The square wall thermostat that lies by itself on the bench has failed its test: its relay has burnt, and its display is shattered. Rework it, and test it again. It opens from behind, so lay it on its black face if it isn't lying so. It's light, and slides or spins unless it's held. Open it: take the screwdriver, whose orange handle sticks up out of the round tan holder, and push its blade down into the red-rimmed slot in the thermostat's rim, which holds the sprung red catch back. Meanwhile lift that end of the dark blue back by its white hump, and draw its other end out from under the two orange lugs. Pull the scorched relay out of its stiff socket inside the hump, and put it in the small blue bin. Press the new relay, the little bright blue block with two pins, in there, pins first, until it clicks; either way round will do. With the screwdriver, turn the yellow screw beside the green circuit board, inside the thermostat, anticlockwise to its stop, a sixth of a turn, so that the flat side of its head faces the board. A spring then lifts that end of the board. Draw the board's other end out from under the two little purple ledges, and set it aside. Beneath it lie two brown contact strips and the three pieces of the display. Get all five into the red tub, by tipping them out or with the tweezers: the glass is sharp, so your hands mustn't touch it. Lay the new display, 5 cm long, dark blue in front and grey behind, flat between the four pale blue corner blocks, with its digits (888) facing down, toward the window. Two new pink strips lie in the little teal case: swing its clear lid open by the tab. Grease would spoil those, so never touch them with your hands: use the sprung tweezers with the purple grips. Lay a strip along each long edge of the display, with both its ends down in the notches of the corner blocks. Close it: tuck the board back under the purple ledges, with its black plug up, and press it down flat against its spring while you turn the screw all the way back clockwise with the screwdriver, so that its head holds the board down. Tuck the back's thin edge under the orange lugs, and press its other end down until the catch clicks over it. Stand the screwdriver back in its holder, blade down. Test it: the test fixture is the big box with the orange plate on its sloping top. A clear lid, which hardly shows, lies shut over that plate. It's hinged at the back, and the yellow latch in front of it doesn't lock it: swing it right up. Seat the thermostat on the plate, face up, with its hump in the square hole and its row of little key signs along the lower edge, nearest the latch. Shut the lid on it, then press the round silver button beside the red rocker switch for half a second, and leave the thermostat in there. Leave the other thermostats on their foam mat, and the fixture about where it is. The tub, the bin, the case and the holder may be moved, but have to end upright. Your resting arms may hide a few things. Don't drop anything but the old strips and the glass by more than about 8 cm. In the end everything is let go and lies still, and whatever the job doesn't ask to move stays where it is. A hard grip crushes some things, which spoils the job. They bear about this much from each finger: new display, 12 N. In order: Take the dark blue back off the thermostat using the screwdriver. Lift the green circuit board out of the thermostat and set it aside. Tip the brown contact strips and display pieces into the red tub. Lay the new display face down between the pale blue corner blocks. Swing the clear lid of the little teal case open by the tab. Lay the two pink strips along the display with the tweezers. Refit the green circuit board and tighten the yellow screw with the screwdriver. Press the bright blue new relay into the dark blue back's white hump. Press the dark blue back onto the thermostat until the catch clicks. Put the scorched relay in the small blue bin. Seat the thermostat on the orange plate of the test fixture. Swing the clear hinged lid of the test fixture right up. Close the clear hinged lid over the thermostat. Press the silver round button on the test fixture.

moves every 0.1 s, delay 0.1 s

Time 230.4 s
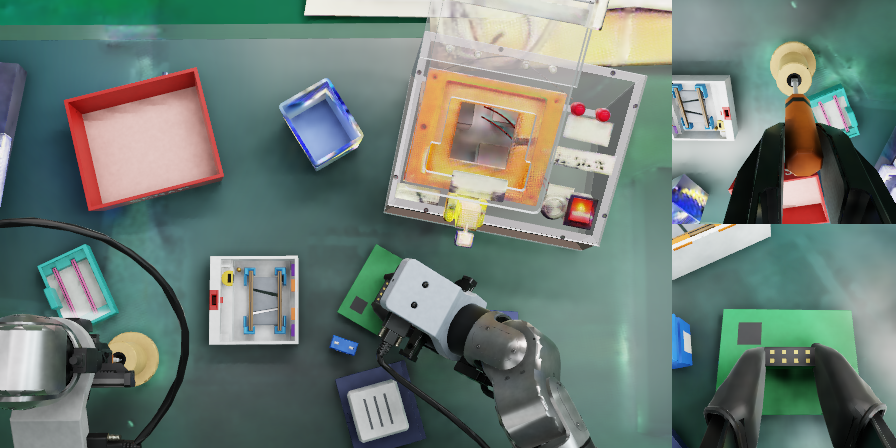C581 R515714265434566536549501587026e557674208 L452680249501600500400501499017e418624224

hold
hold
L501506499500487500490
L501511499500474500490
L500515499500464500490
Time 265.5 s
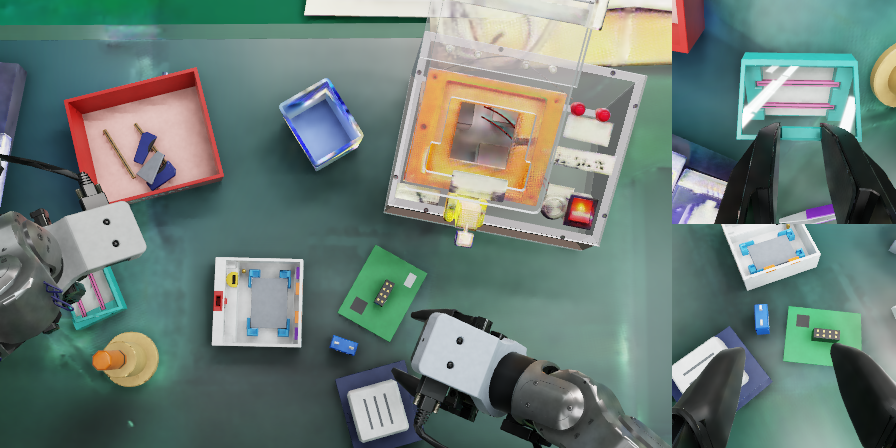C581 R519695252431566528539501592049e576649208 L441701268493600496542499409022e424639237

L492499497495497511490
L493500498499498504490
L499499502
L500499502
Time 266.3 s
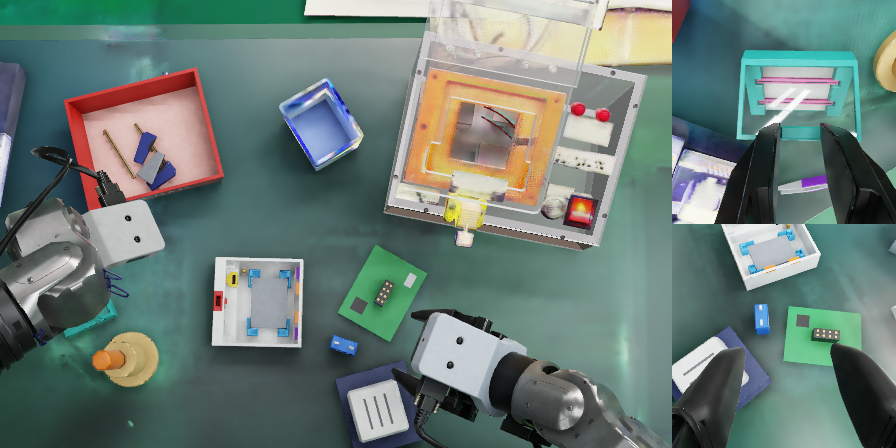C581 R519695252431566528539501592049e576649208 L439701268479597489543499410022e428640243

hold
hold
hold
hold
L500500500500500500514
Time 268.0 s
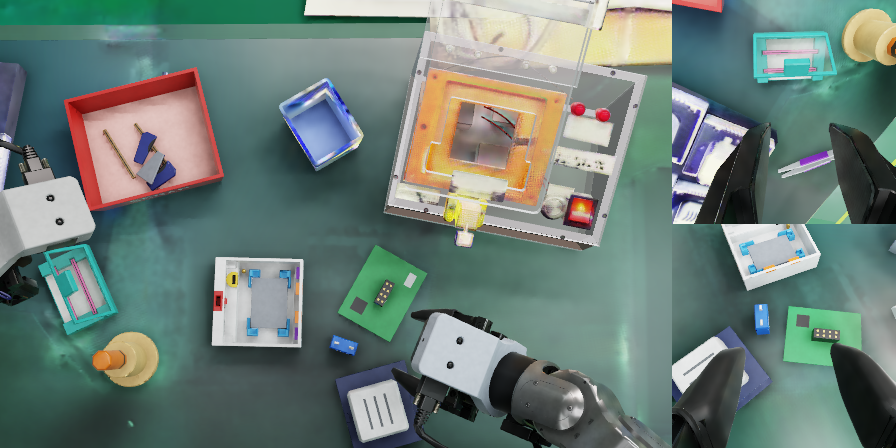C581 R519695252431566528539501592049e576649208 L435681268506599491541489410033e421628232

L498496504514505466500
L502515504520501468500
L504526505524496469500
L511537502526491472500
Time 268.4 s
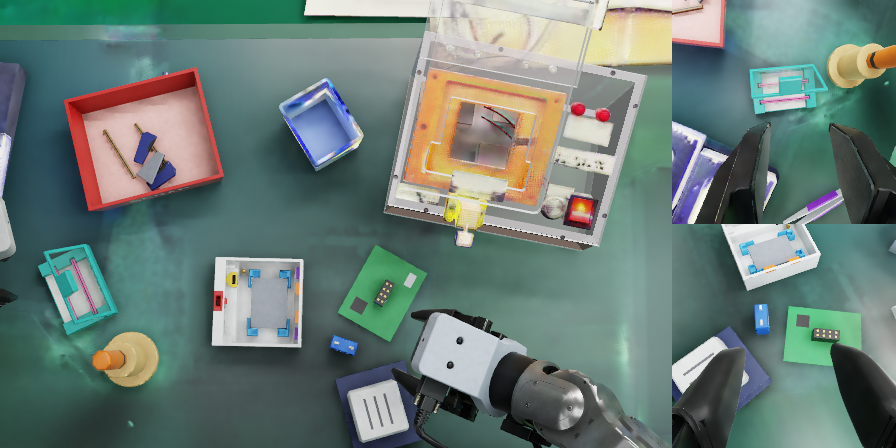C581 R519695252431566528539501592049e576649208 L433683267543590502534487407033e418628223

L514541501527486475500
L511525501519489484500
L504507504510493492500
L498497504504496498500
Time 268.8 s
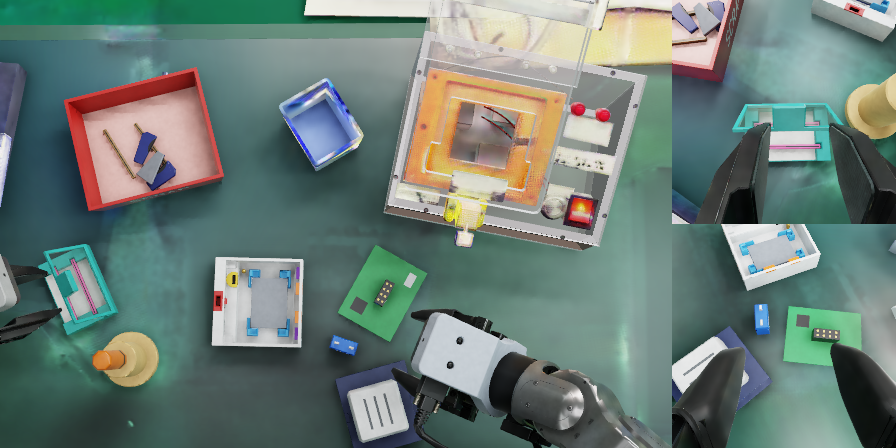C581 R519695252431566528539501592049e576649208 L438695266563573527541498409033e416633221

L497500500
L498501499
L497501498
L498501498
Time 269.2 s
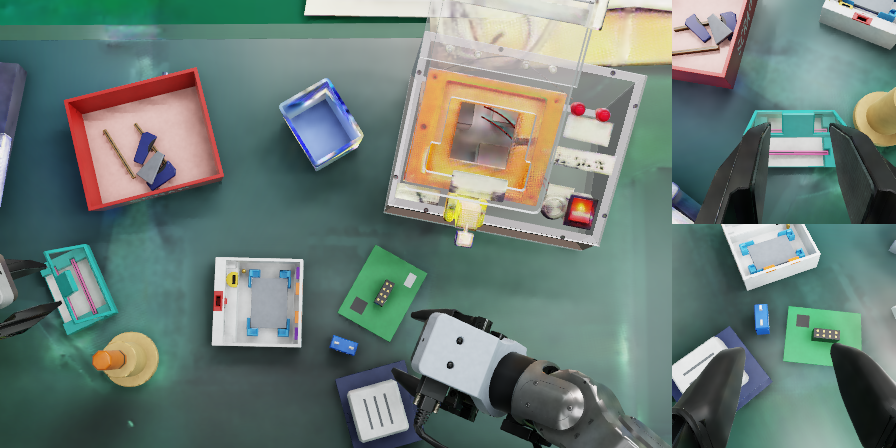C581 R519695252431566528539501592049e576649208 L438694267563571530543500410033e416633221

L498501499
hold
hold
hold
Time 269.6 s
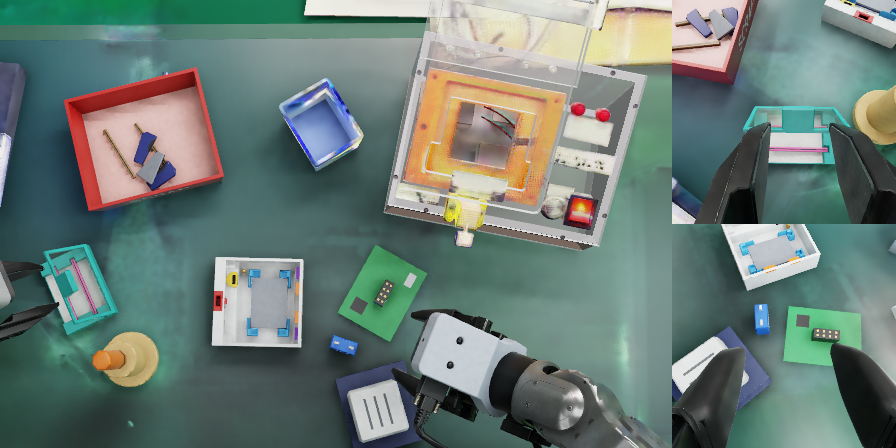C581 R519695252431566528539501592049e576649208 L437694267563571531544500410033e416634221

hold
L499501499502501496500
L497502499504501491500
L503508503504501493500
L509512508503500497500
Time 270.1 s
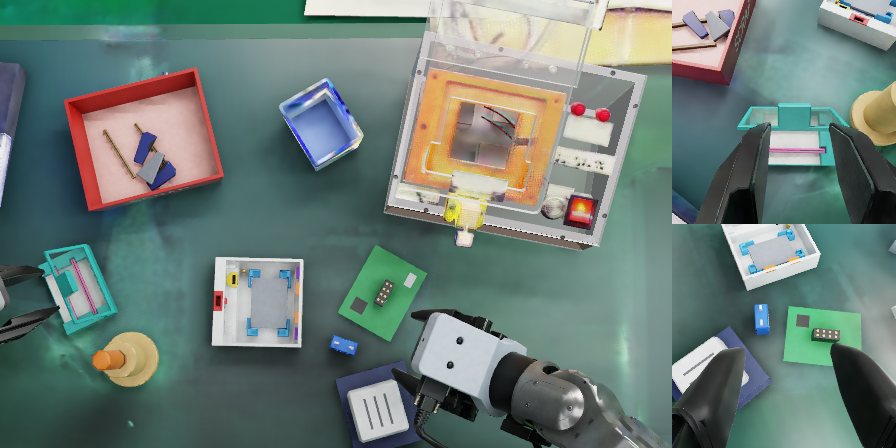C581 R519695252431566528539501592049e576649208 L437696266567567531544498410033e417636221

L511512508
L509511505
L504506503
L502503501
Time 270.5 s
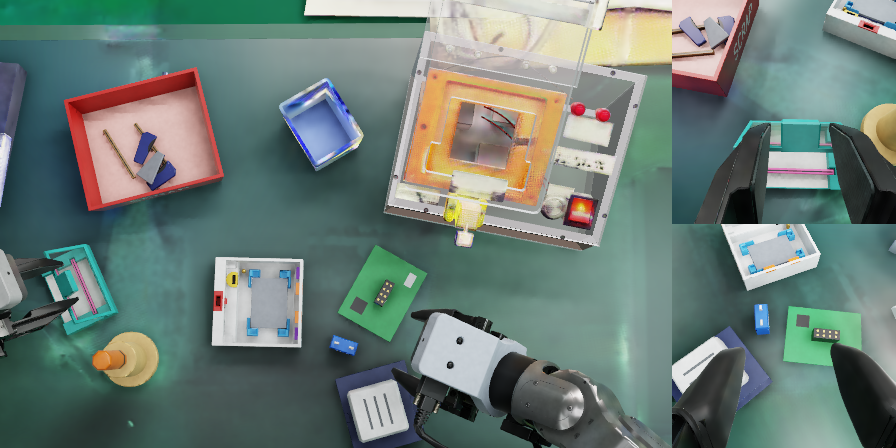C581 R519695252431566528539501592049e576649208 L440699268569565533544498410033e417640223

hold
hold
hold
L500501500501501501479
L500500501501501500479
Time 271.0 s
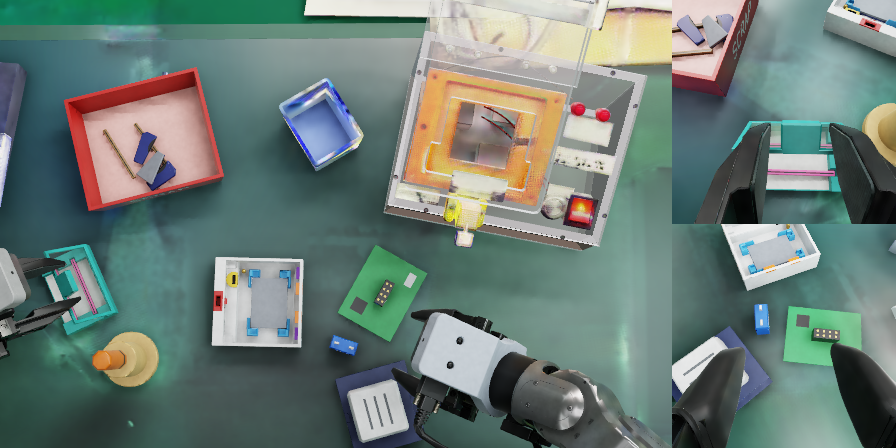C581 R519695252431566528539501592049e576649208 L441700268568565533544499410029e417641223

L500500501500501500487
L500500500500500500491
L500500500500500500491
L500500500500500500491
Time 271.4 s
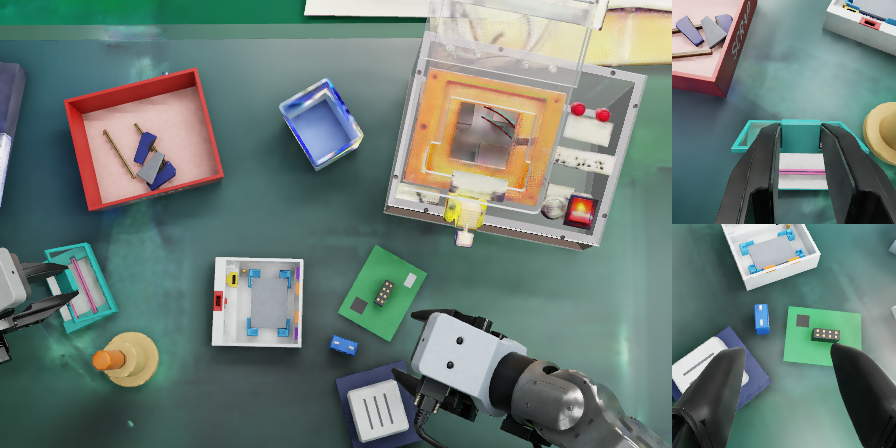C581 R519695252431566528539501592049e576649208 L441700269569565532543499410022e417641223

hold
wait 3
L503497502495500509490
L507495504491500518490
L511496502486500524490
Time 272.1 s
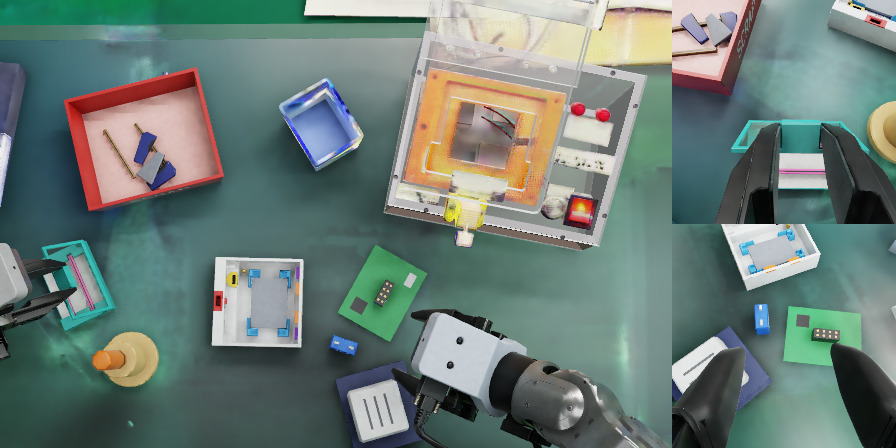C581 R519695252431566528539501592049e576649208 L440698270564570532544500410022e417639223

L513502498484500525490
L511504498484500526490
L510503500485500527490
L510503502485500527490
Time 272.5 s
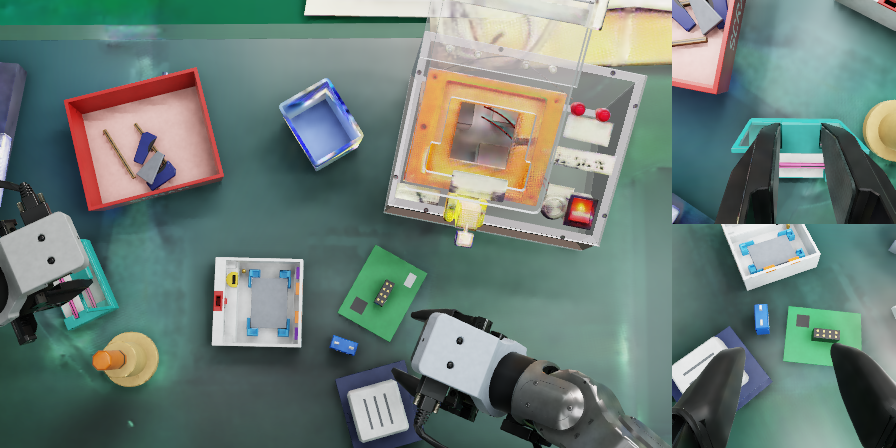C581 R519695252431566528539501592049e576649208 L445698271541589519544499410022e418632227

L508503502485499528490
L505505502486499528490
L503506502486499528490
L499504501491499519490
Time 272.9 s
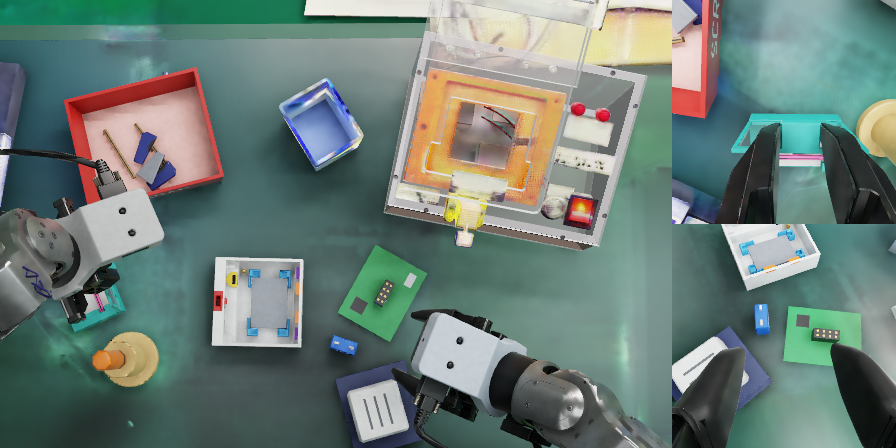C581 R519695252431566528539501592049e576649208 L450700272511599503542498409022e424635238

L495500501496498510490
L494499500500498504490
L500498503
L501498503
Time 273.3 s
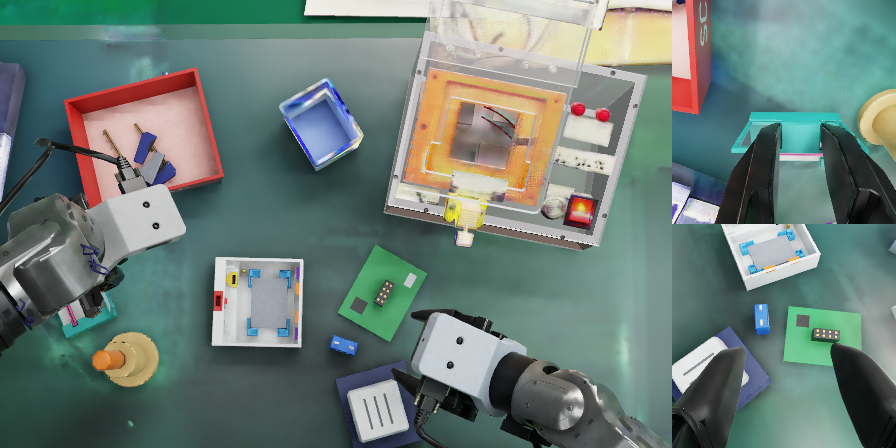C581 R519695252431566528539501592049e576649208 L449701272498600497544499410022e429636243

L503498503
L503498503
L502498503
L501498503
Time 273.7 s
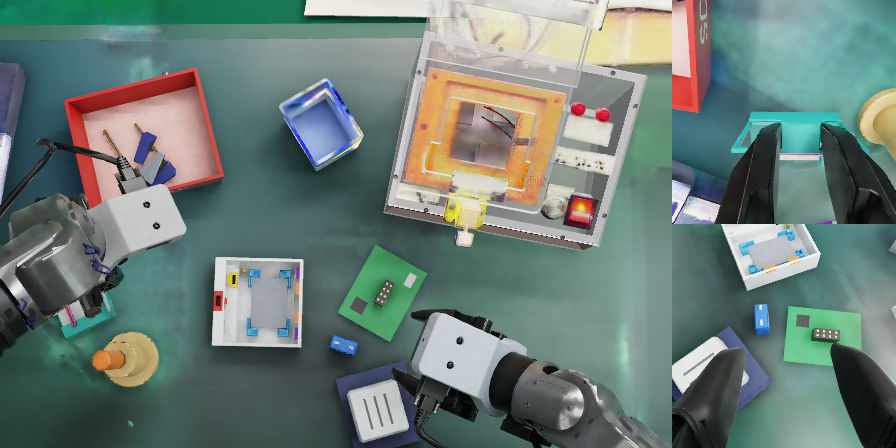C581 R519695252431566528539501592049e576649208 L449701272497600497544499410022e429636244

L500498502
hold
hold
hold
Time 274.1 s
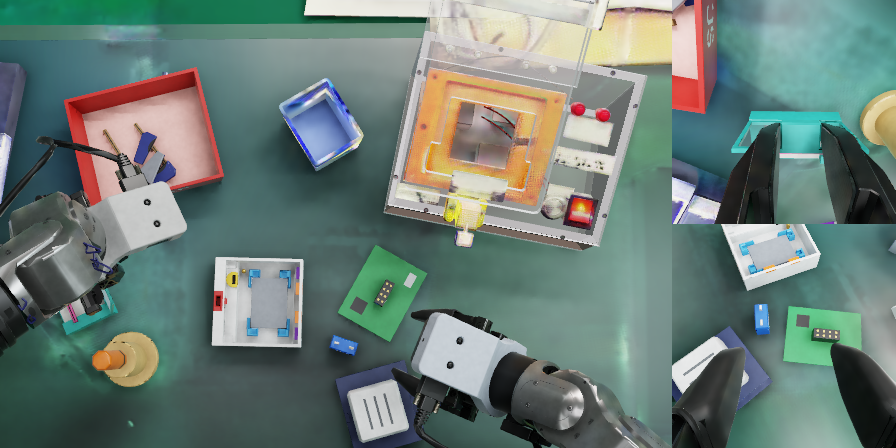C581 R519695252431566528539501592049e576649208 L449701273497600498544500410022e429636244

hold
L500500500500500500514
L500500500500500500513
L500500500500500500509
hold
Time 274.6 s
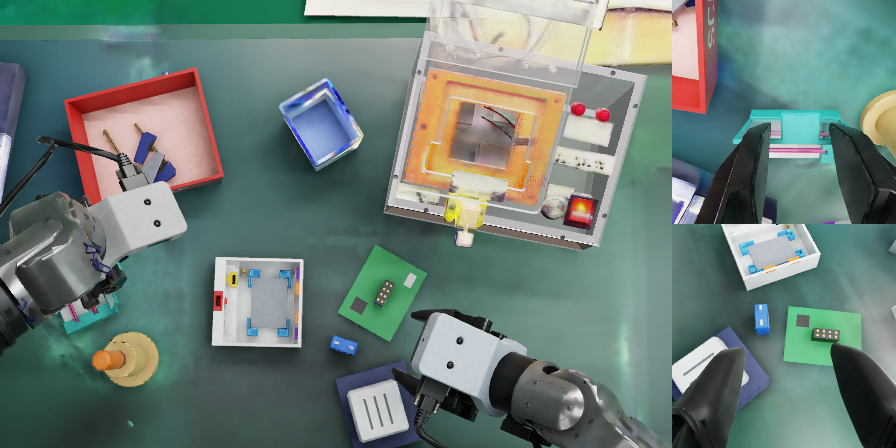C581 R519695252431566528539501592049e576649208 L449700273497600499544500410033e429636243

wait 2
L493489503505497501500
L486477506510493503500
L476477509517485506500
L474485510521480507500
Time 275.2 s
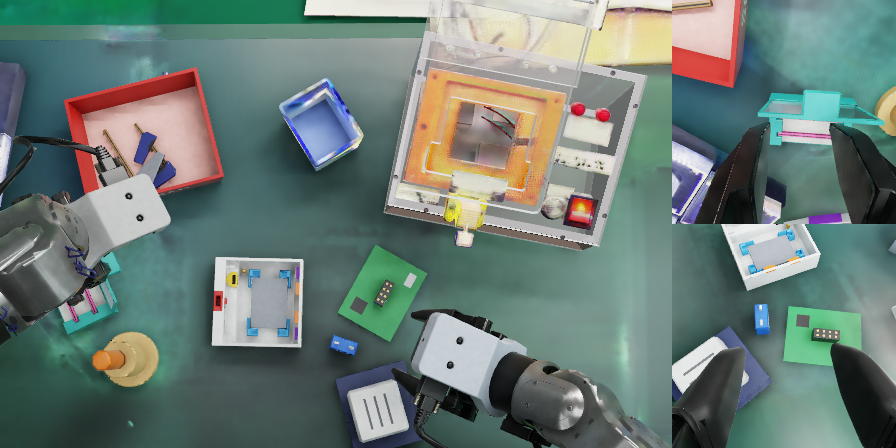C581 R519695252431566528539501592049e576649208 L445696275494599508549510413033e426635241

L471494509522474507500
L472495509522472506500
L475498506521470505500
L475499504520468504500
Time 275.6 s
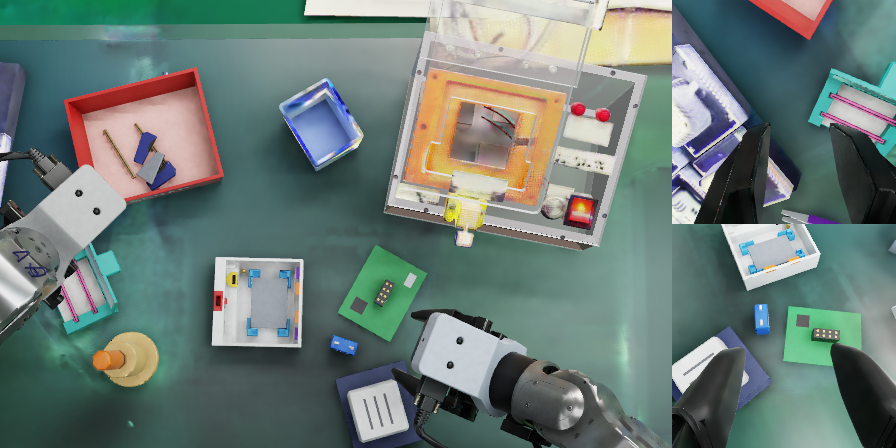C581 R519695252431566528539501592049e576649208 L434694278479593529569536437033e422639235

L477503498518467501500e493511482
L478505495518466498500e493506480
L478509487518465496500
L480512483518466494500
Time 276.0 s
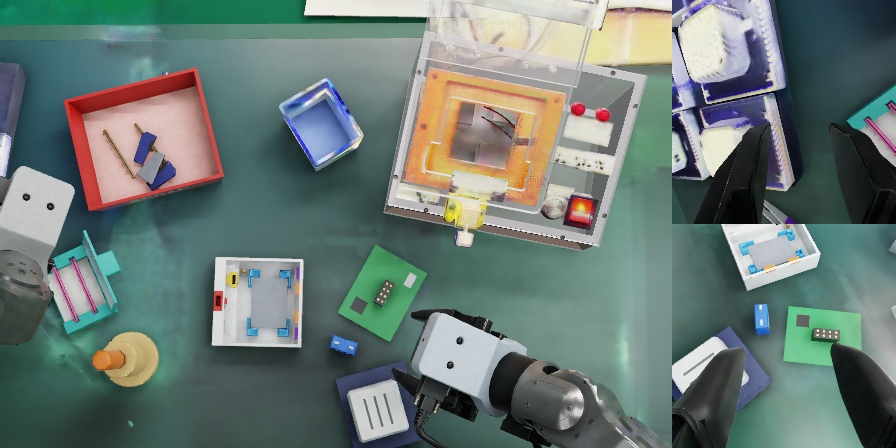C581 R519695252431566528539501592049e576649208 L424696277463585537585547476033e420643228

L479510480520467493500
L480509479521467492500
L479508474522468491500
L479507471524469490500e497501458
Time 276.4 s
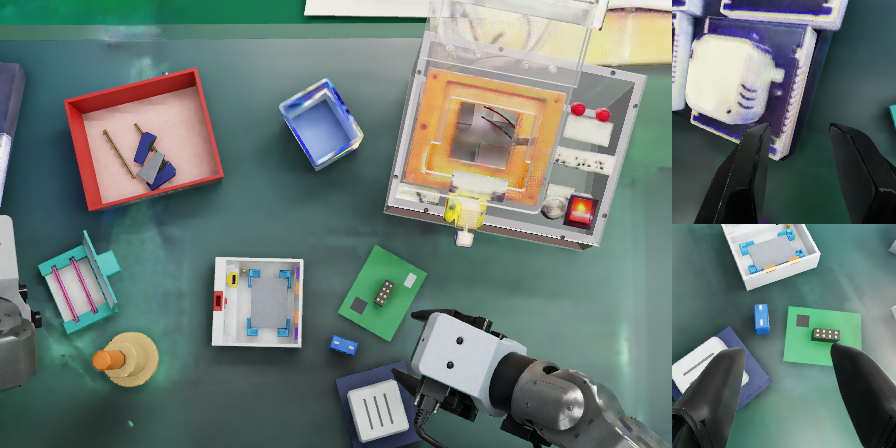C581 R519695252431566528539501592049e576649208 L415702267454581537589541520033e417644216

L477505466525470489500e500501452
L475501468528472490500
L471496467530473492500
L471499461530474492500
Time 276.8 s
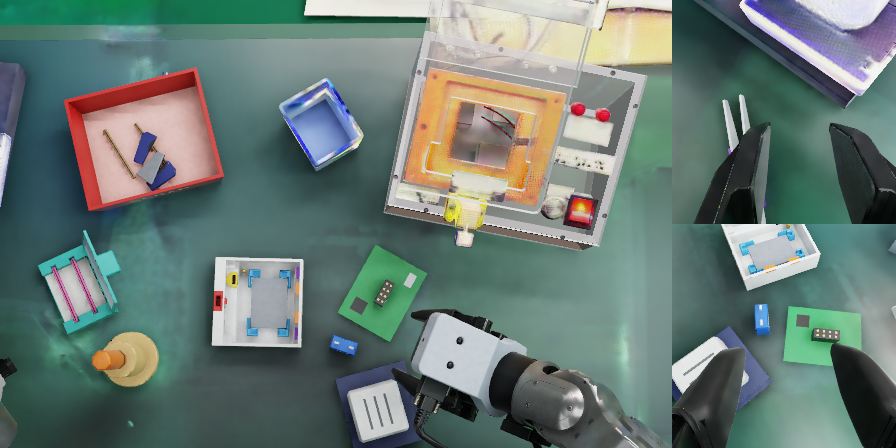C581 R519695252431566528539501592049e576649208 L407706252451578539578519560033e416644201

L480497475521484496500
L488496489510493500500
L496497498
L499501494
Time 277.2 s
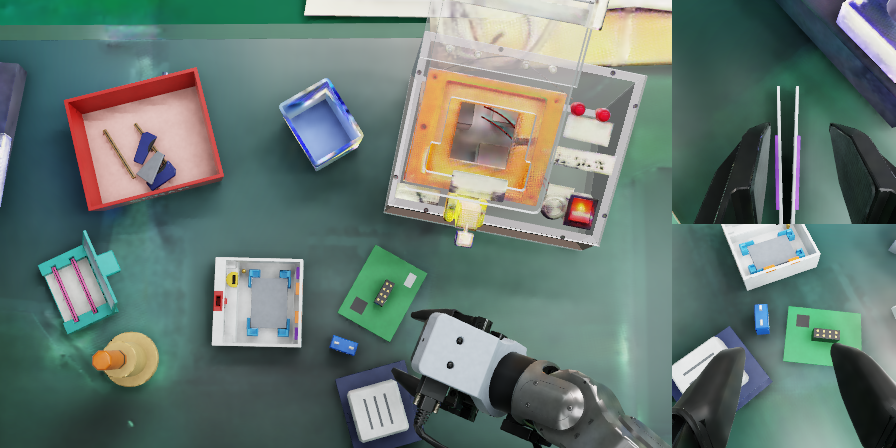C581 R519695252431566528539501592049e576649208 L401705246448571547566499575033e419645190

L499503493
L499503493
L500503494
L500502495
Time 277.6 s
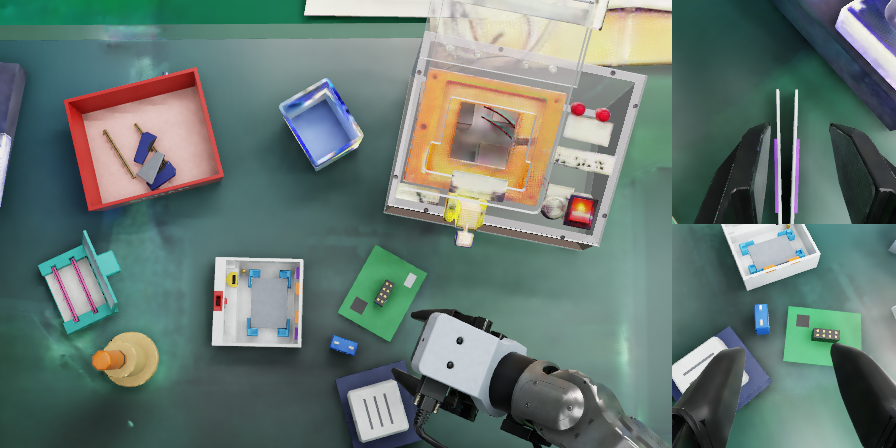C581 R519695252431566528539501592049e576649208 L400705246448571547566499575033e419645190

L500502497
L501501498
L501501499
hold
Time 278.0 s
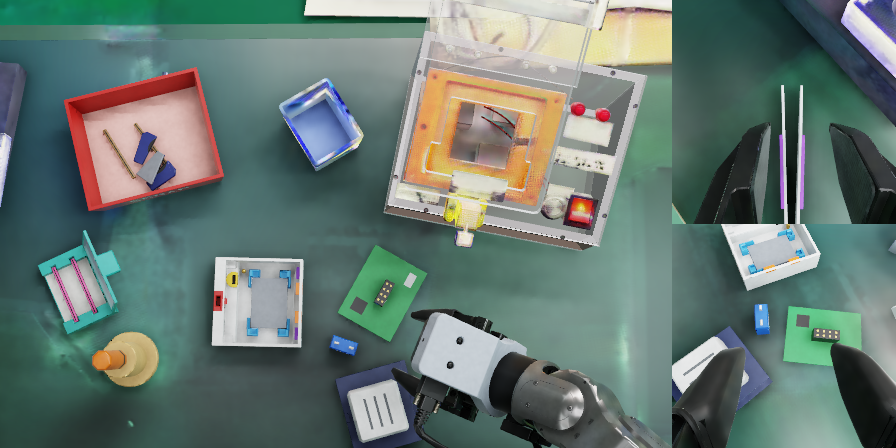C581 R519695252431566528539501592049e576649208 L400705245448571547566499575033e419645190

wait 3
L499504499
L499509497
L498515497
L498518498
L499516498
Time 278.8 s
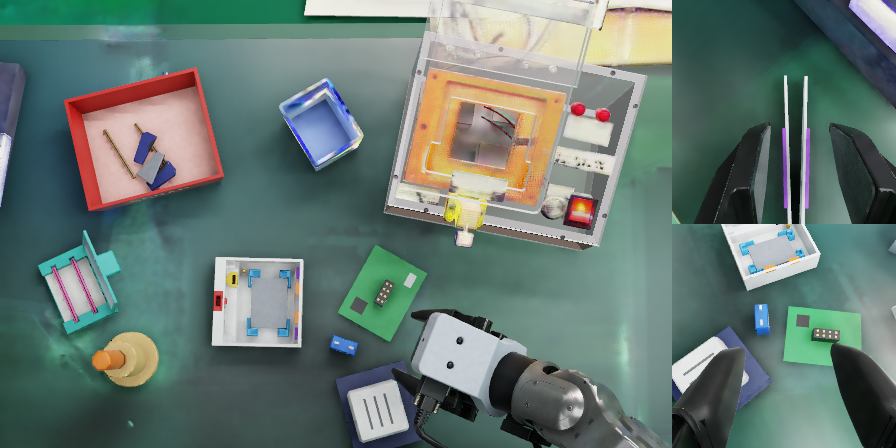C581 R519695252431566528539501592049e576649208 L400709244448571547566499575033e420647190

L499512498
L499507498
L499503499
hold
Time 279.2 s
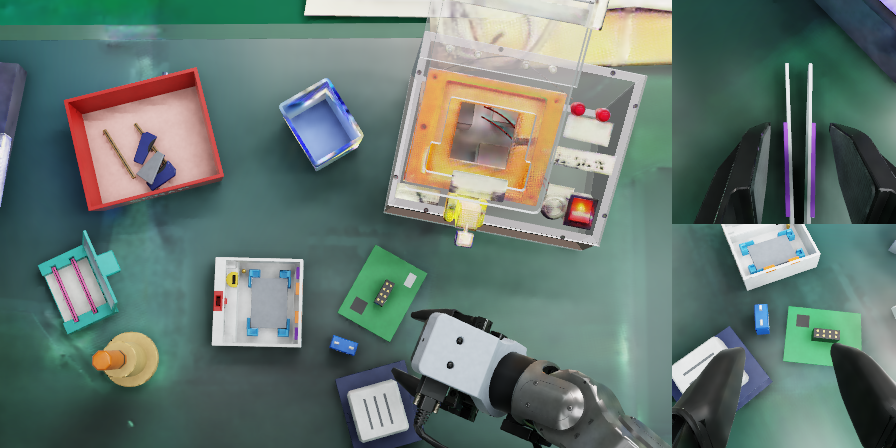C581 R519695252431566528539501592049e576649208 L400712244448571547566499575033e421650190

hold
hold
L499501500499501500480
L499501500499501500480
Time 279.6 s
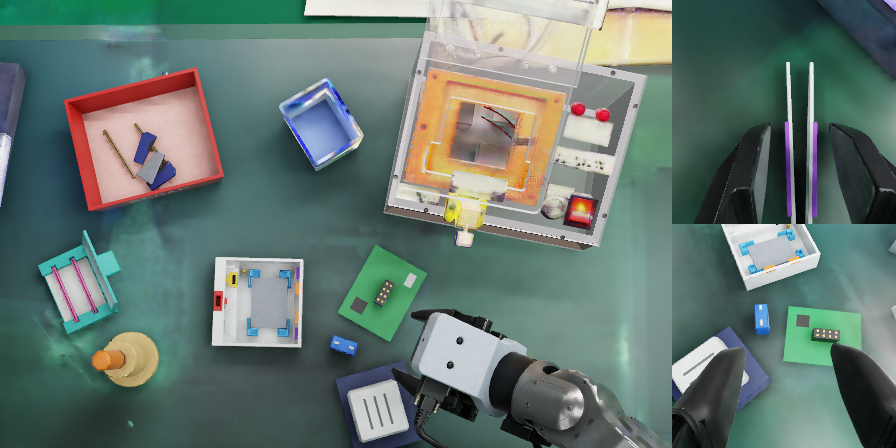C581 R519695252431566528539501592049e576649208 L400713244448571547566500575029e421650190

L500500500499500500489
hold
hold
hold
